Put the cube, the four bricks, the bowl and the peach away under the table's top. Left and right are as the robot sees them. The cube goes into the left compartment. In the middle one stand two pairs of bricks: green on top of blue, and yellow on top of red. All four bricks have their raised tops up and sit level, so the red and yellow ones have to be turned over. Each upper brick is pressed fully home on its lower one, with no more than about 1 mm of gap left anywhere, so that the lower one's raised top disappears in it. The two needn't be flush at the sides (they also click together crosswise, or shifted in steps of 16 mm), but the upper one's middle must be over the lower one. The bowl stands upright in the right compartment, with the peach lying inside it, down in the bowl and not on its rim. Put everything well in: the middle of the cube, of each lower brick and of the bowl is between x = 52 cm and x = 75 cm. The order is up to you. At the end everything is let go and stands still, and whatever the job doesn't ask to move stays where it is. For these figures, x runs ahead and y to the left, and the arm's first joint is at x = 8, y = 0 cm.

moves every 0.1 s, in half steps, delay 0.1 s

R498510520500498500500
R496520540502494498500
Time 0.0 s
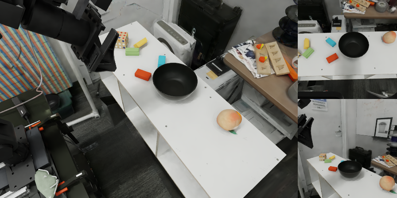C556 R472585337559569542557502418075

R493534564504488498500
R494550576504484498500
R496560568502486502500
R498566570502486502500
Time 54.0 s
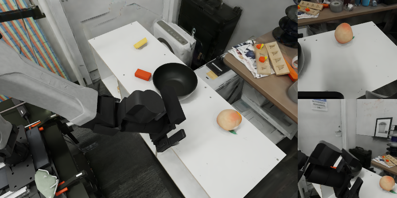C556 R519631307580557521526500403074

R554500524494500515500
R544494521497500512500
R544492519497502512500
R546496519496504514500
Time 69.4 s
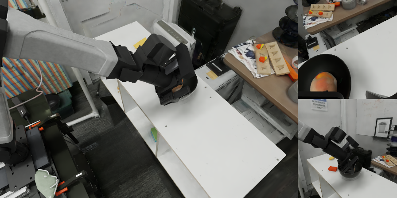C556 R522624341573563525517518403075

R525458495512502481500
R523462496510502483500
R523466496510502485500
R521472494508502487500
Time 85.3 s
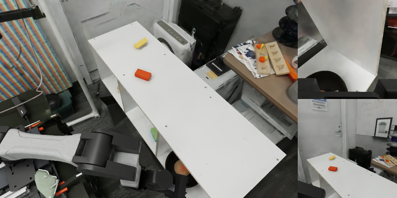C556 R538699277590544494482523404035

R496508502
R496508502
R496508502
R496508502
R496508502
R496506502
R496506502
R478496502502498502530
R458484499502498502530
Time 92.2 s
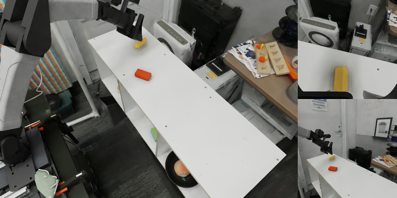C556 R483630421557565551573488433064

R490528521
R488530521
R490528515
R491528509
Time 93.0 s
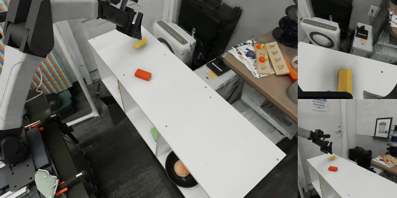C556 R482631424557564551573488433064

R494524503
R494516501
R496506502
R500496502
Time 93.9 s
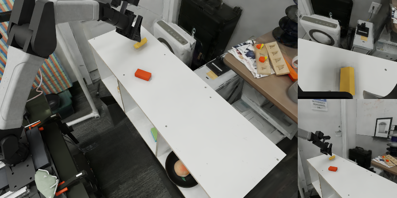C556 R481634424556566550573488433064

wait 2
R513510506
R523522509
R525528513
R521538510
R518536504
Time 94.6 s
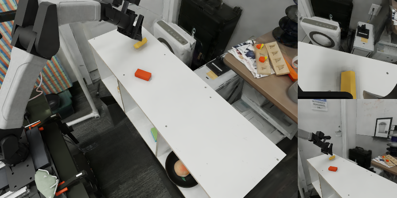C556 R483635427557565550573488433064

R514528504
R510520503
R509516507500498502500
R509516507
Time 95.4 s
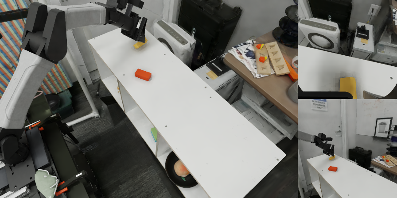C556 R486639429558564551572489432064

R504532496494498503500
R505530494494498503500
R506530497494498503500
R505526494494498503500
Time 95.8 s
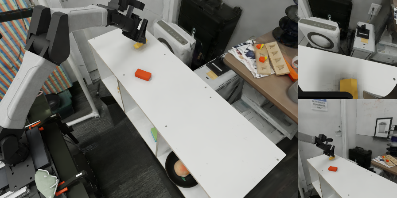C556 R487641430558564551572489432064

R503524492494498503500
R501522488494498503500
R501520490494496503500
R501518490494496503500
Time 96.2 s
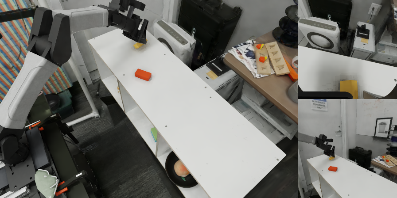C556 R487642431558564550572489432064

R501520490494498503500
R499518492496498504500
R497514494
R496508498
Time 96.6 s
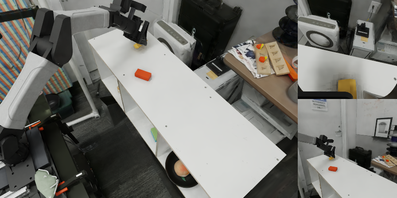C556 R488644430557566549572489432064

R496504500
R496504498
R496504498
R498504498
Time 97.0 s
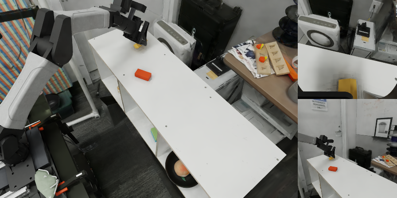C556 R488644430556566550573489432064

hold
hold
hold
hold
hold
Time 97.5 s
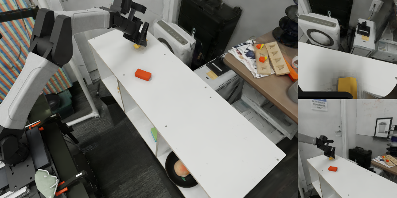C556 R487645429556566549573488433064

R500496502
R500496502
R500496502500500498460
R500496502500500498460
R502496500500500498460
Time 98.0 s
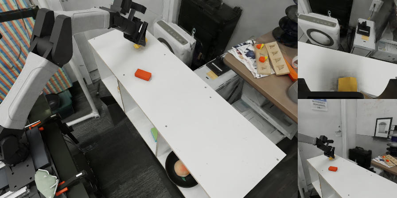C556 R487645429556566549573488433034

R502496500500500498468
R502496500500500498468
R502496500500500500468
R502476500
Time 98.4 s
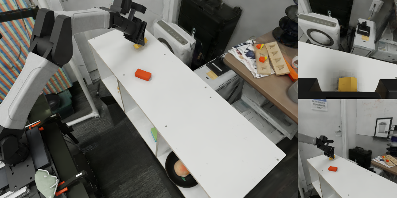C556 R487645429556566549573488433033

R500456500
R499438494
R499422492504502498490
R495416475508512499490
R492410461514520500490
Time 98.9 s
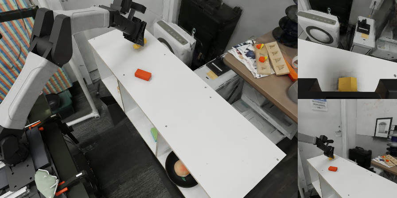C556 R487644427555569547573487433033

R493414453520532500490
R496418459530542499490
R500428462536550498490
R500436460536556498490
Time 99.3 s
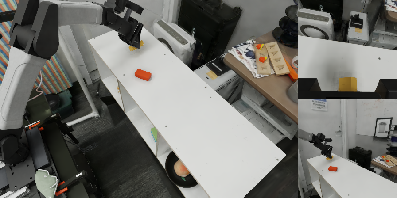C556 R483639415560570539562490422033

R500440460538558498490
R502440462539558496490
R498444462539560496490
R494446463541560496490
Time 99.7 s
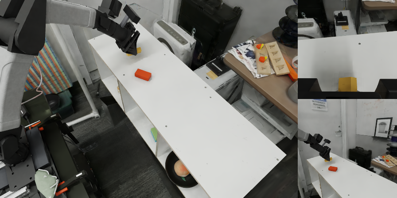C556 R481639406567569529543497410033

R488454466541558496490
R482462466538558498490
R481470470538558498490
R479476470536558498490
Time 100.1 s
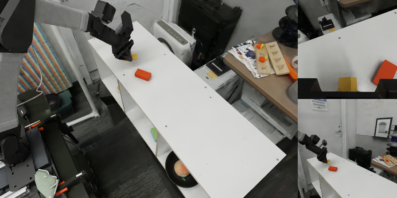C556 R477639397572567518517507402033

R477484467534554500490
R477488467528550499490
R483484476524540499490
R492484485521530496490
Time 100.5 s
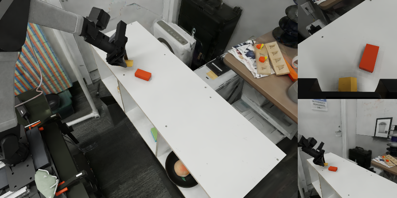C556 R473642391575566507494517402033

R495482493519522496490
R498482498517516496490
R500480502515514496490
R500478504513510495490
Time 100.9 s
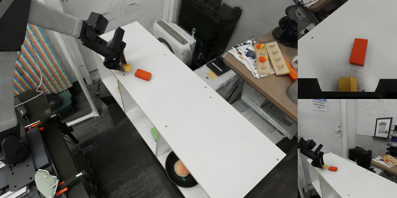C556 R471645388575566502485521403033

R499484506511508495490
R499490506508504497490
R499496506508504497490
R499496506508502499490
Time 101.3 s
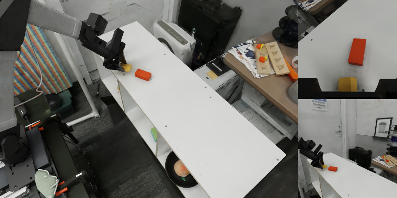C556 R471645388576565502483523404033

R499496506506502499490
R499496506506502501490
R497496506
R497496506
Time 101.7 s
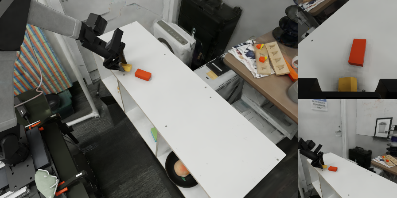C556 R472645389577564502482524405033

R497496506
R497496506
R497496506
R498496504
R498496504
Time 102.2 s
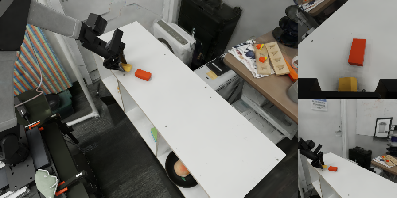C556 R472645389577564502481525405033

R500496504
R500496504
R500496504
R498496504
R500496504502500500530
R500496504502500500530
R500496504502500500528
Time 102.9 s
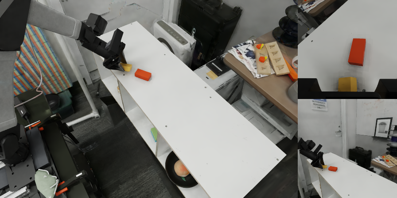C556 R471645389576565502481526405043

R500496500500500500508
R501500492
R503500492
R503500492
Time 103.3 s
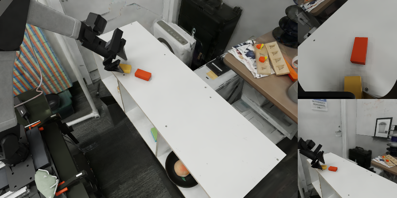C556 R471645390576565504482527406061

R503500494
R501500494
R501500494
R496480496
R491462495
R488440497
R491420509503502494500
R503412512499508490500
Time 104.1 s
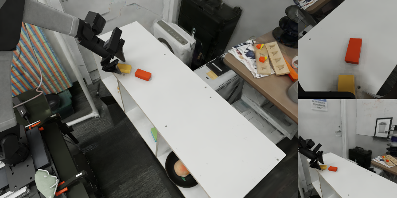C556 R469640386574567500481521404061

R515412510494514485500
R539436490482524482500
R556462468470530481500
R565498455458534479500
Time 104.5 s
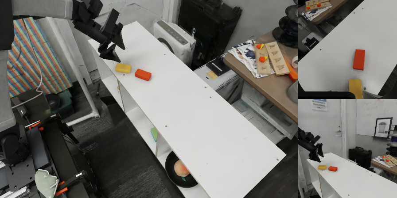C556 R471626390578562496477522405061

R561532444454534483500
R546540445459528487500
R536538450469520490500
R532530467479514490500
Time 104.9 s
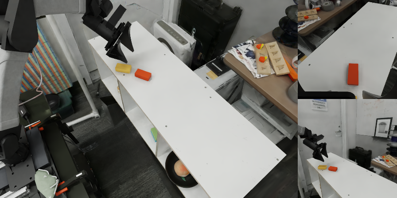C556 R479628385580555474465506406061

R532526481487510489500
R531530491491508489500
R525528495493506489500
R522528500497506492500
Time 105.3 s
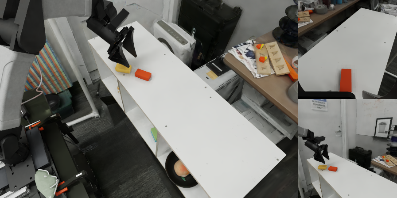C556 R482629381580551467462500408061

R520530504499504492500
R521532506501504492500
R521536506501504492500
R521536506501502492500
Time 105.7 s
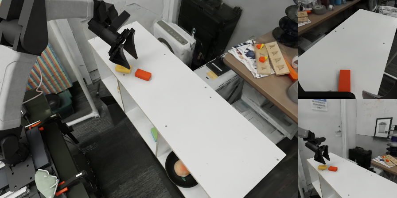C556 R482631380579549465461498408061

R519532508503502492500
R517528510503502492500
R515526508503502494500
R515526506501502494500
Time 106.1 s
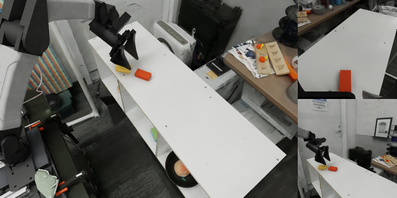C556 R483632380580549465460499408061

R515528506501502494500
R513524506
R509516505
R506502505
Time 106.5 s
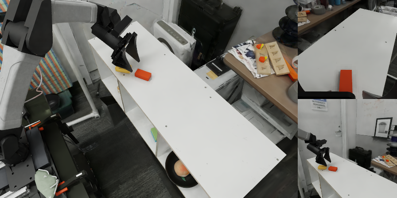C556 R484635380580548464460498408061

R504494504
R502494502
R500496502
R498496500
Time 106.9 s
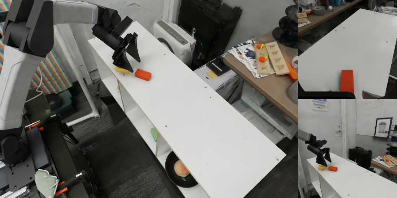C556 R485636381581547464459500409061

R498496500
R498496500
hold
R498496500
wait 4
R511508495
R521520490
R521520490
R521522488
R521522492
R519524496
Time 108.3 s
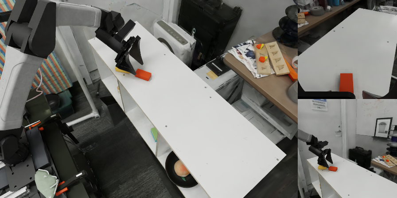C556 R488638379580547463458501409061

R519524496
R517522496
R515524496
R511524495
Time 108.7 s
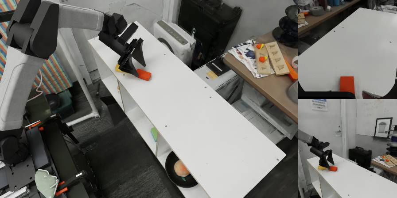C556 R491640378581547464458502409061

R510524497
R511526495
R509528493
R507528493496498504500
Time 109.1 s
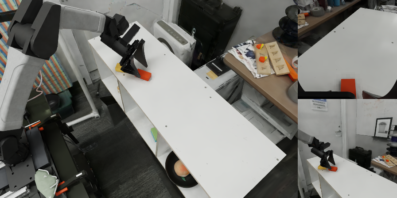C556 R493641378581546464458503409061

R503524494495498506500
R500522498495498506500
R498522498495498506500
R498524498495498506500
R498524498495498506500
R498522498496498504500
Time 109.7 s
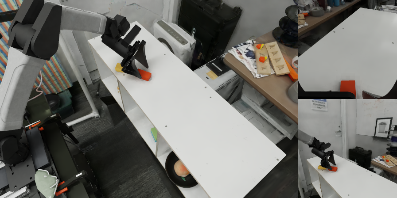C556 R493641377581546464458502409061

R498516500
R500508502
hold
hold
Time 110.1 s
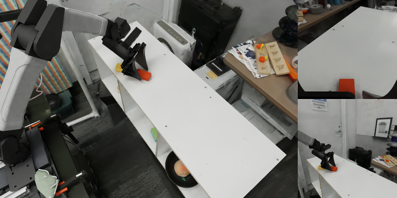C556 R493644377581547464459500409061

hold
hold
hold
R500500498500500502460
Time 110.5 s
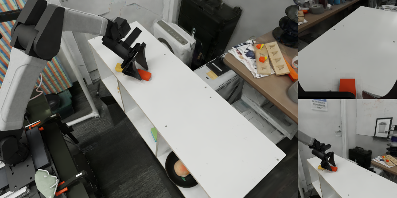C556 R493644377581547464459500409061

R500500498500500502460
R500500498500500500460
R498500498500500500472
R498500500500500500473
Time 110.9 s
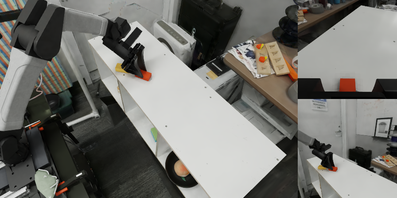C556 R493644377581547464459500409028

R498500498500500500473
hold
R498476498
R498454498
R492420501500498500490
R485386504500496500490
R466374518504490498490
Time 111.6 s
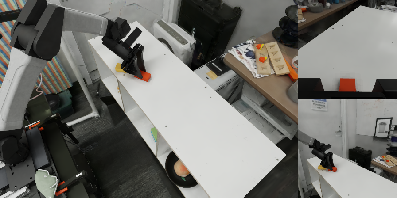C556 R492642376579548462459496409028

R451370529507486495490
R427400538507480495490
R409438536502478496490
R411470526498480500490
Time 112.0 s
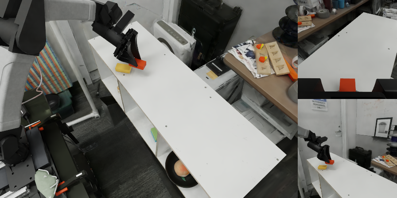C556 R486629380583548470465501406028

R425490522498484498490
R439492519502486496490
R452486519507488495490
R470484521513492493490
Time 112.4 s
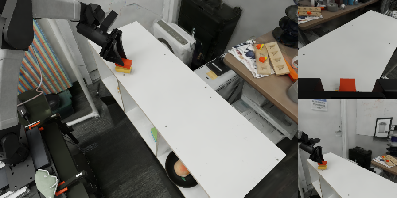C556 R472633383584548476476493403028

R481480526515494492490
R487480529515496492490
R491478525515496494490
R491478523513498493490
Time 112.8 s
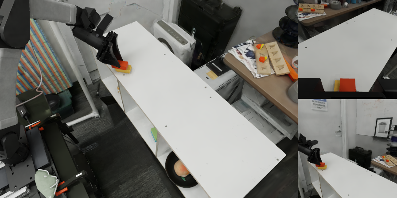C556 R469635384585548479480494402028

R492484519511498495490
R492484519509498495490
R490490519509500495490
R488494519509500495490
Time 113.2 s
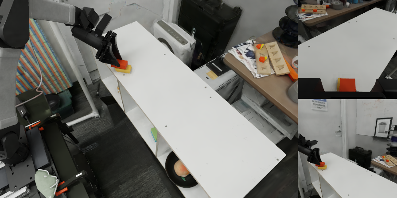C556 R468636386586548481480496402028

R492494515507500495490
R494492513504500496490
R497492510504500496490
R499492510504502496490
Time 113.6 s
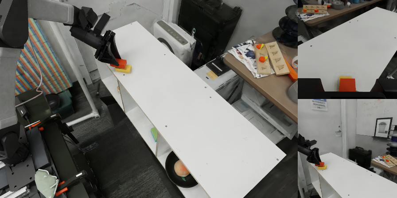C556 R467636387586548482481498402028

R499492510504502496490
R499492510504500496490
R499494508
R497494506
R500494504
